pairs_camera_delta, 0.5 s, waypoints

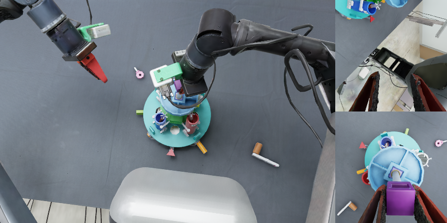R 35 -65 747, -24 33 91, -31 -92 25, 24. L -159 -79 709, 53 69 50, 57 14 -81, 31. Camera 1027, 0 -26 -96

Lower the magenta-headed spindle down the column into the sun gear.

R: position x=+0 y=+5 z=+20 rotation rx=-0.3 ry=+0.0 rz=-0.1 grip=-14 | L: position x=+0 y=+0 z=+0 grip=+1
